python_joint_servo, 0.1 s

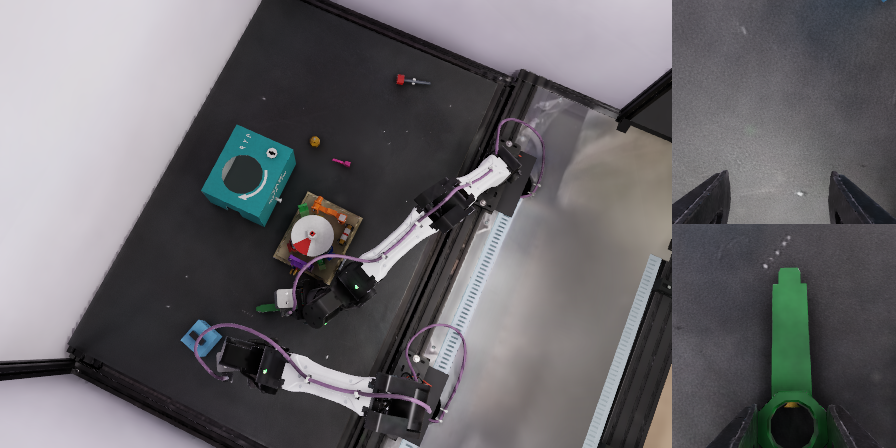R joints 65 145 115 -20 23 25, 328 231 28, 61 36 -70, 51 -86 0, 28. L joints 11 93 65 -47 -5 -19, 330 380 86, 23 13 -97, 50 -87 0, 42. Camera 192 275 1369, 9 -20 -98, -90 -43 0
right.servo_j([1.135, 2.525, 2.007, -0.353, 0.407, 0.441])
right.gripper.move(0.028)
left.servo_j([0.191, 1.623, 1.126, -0.819, -0.090, -0.327])
left.gripper.move(0.042)

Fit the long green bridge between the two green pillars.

right.servo_j([1.134, 2.525, 1.968, -0.299, 0.410, 0.450])
right.gripper.move(0.000)
